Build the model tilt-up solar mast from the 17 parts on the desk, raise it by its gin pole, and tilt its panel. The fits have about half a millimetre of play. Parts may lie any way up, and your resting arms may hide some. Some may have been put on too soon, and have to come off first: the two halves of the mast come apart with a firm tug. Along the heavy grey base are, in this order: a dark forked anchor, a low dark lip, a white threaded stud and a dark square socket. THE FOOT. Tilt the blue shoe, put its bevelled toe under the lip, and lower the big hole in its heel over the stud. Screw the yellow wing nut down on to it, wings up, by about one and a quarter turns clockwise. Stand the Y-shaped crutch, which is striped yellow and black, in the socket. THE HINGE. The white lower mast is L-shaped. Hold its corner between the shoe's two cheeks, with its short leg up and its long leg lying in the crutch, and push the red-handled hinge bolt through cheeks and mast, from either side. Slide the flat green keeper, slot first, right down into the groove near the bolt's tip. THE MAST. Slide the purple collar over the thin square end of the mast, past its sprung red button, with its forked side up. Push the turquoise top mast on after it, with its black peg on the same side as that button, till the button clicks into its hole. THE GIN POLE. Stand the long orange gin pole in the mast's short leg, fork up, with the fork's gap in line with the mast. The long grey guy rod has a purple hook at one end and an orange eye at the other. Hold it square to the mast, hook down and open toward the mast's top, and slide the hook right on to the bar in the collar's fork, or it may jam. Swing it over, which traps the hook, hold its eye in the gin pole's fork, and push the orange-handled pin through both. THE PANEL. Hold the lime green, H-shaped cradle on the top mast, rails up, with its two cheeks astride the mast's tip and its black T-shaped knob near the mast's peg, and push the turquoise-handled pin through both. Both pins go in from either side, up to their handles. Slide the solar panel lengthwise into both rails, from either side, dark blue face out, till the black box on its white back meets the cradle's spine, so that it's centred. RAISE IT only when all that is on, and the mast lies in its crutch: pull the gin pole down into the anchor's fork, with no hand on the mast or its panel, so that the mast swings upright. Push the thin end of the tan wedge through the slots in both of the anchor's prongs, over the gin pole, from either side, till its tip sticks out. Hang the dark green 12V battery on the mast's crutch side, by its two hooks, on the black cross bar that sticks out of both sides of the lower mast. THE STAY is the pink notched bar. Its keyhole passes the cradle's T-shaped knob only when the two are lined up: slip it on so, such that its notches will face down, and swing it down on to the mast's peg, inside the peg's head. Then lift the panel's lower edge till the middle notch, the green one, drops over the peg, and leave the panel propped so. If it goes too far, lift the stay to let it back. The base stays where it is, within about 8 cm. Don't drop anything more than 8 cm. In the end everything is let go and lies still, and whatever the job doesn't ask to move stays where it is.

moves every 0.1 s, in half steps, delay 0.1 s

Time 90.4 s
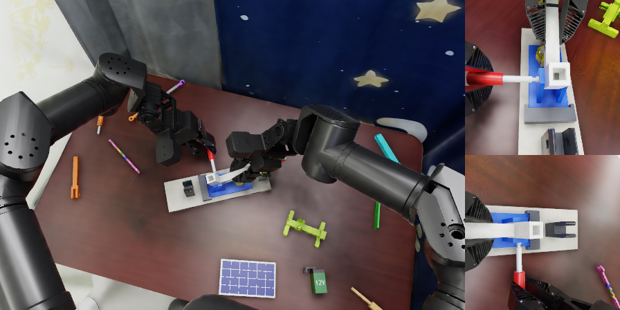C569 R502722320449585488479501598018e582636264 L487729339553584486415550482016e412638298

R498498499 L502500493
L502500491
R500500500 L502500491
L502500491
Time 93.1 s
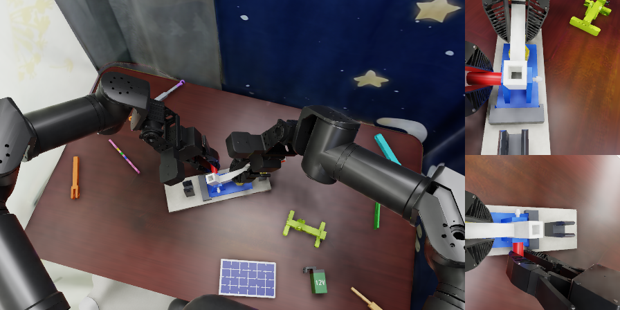C569 R502722320449585489479501598022e583637264 L489729328552584486415550483020e404635294

R500500500500500500505 L499502502500500500506
hold
hold
hold
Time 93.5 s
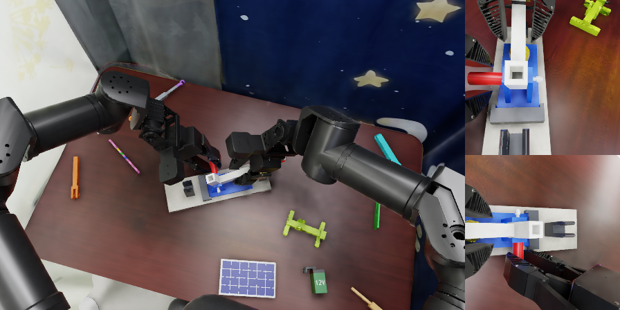C569 R502722320449585489479501598030e583636264 L489729329552584486415550483028e404635294

hold
R496478499 L494492500
R489456497 L488480503
R497436490519492488490 L487476504
R511430480536482475490 L487478506
R529440471543470462492 L492488502
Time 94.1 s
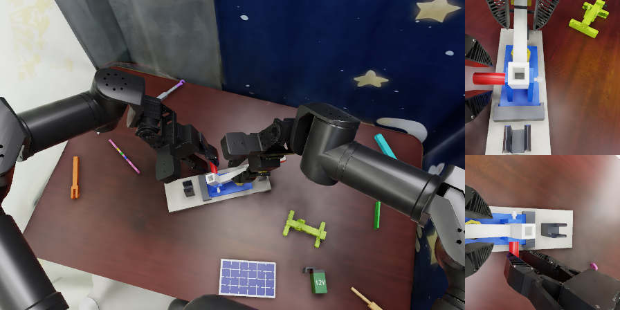C569 R502713319455589495476493597026e584628262 L487726329552584486415550482028e403634294

R545458468544466456500 L497494503
R562478470541462453500
R571490473536458450500
R581502479532454451500
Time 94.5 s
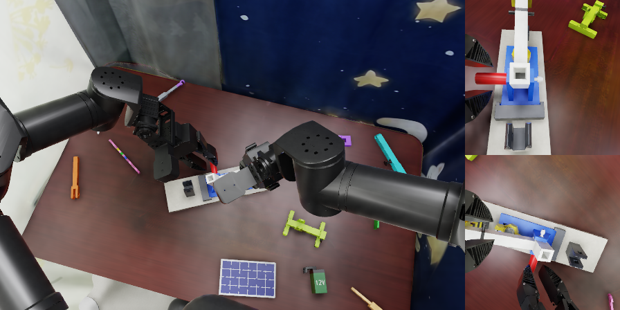C569 R512705314484597518447476581020e584610256 L487725329553584486415550482028e403634293

R584508482530452452500
R594512485526452453500
R599512488527450455500
R617510493523450458500e516462456
